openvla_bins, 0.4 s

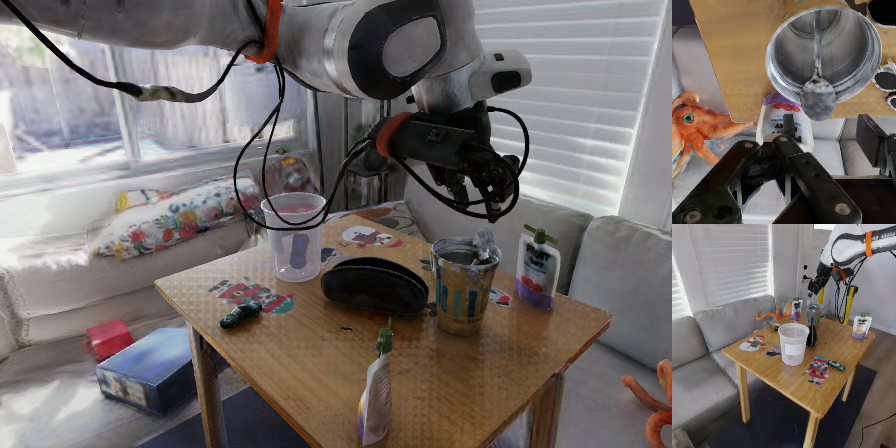R 200 -21 639, 35 77 54, -58 -27 77, 51. Camera 411, -2 -93 -38

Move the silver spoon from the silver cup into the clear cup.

128 128 128 128 129 128 147
